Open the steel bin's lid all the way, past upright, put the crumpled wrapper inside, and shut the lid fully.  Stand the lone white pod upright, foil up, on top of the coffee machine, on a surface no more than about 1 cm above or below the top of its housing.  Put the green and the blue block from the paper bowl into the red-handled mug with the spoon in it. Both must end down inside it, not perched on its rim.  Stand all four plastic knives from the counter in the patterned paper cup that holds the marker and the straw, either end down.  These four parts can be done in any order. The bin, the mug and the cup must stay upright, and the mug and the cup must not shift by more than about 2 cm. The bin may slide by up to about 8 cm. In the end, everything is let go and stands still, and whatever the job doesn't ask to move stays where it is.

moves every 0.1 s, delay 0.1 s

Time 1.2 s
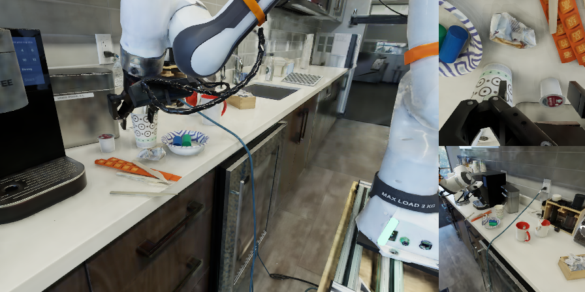C523 R443560413473586543421506438070e567450383

R434520521513507517500
R446513516510505513500
R463506510506503509500
R476499507504501506500
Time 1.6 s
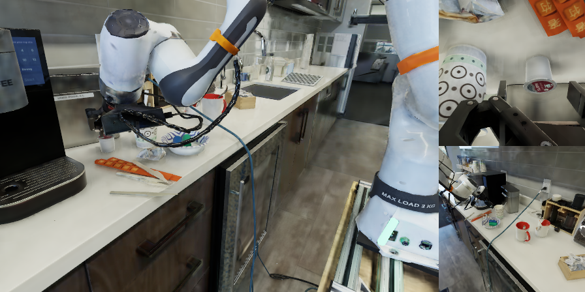C523 R430566417465577553418502444070e555457384

R485496506503501504500
R490495505502500502500
R492495504
R493497504
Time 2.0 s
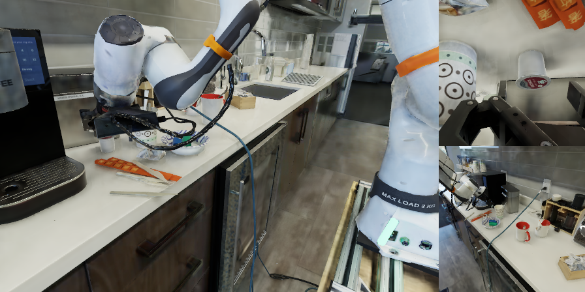C523 R427566418464576554417500444070e552460384

R494498503
R496500502
R498501501
hold
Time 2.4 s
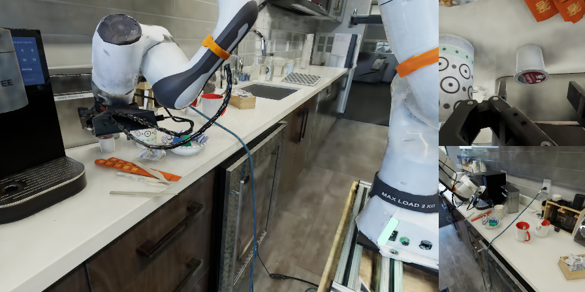C523 R425565419463575555417500444070e552460384

hold
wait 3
R499502502
R498505504
R494513509
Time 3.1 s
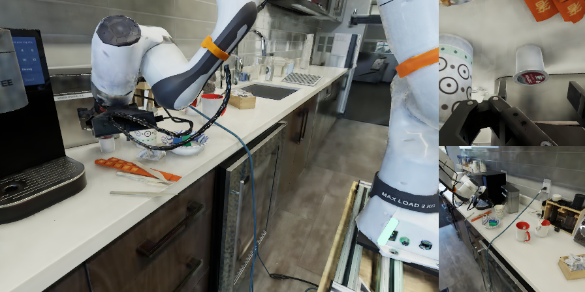C523 R425566419463575555417500444070e551461384

R490521514
R487526516
R485528517
R485525515
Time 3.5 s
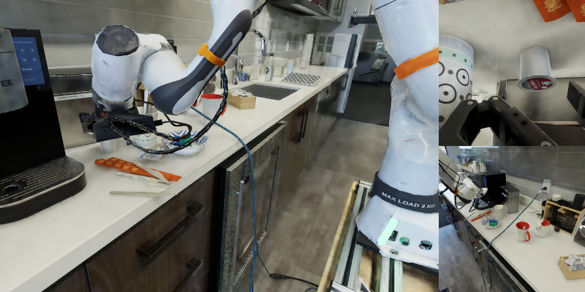C523 R424570423464574556417502445070e549464385

R486520512
R488513508
R490508506
R493504503
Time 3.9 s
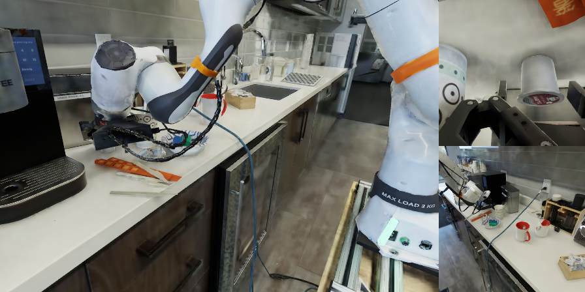C523 R421576427464574557417502445070e545468386

R495502502
R497501501499499502460
R498501501499499501460
R498502501498499501460
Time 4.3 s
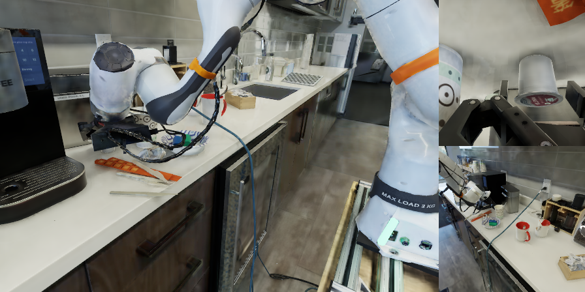C523 R420577427464574557417502445057e544469387

R499502501498500501460
R499502501499500501460
R500502500499500500460
R500502499499500500460
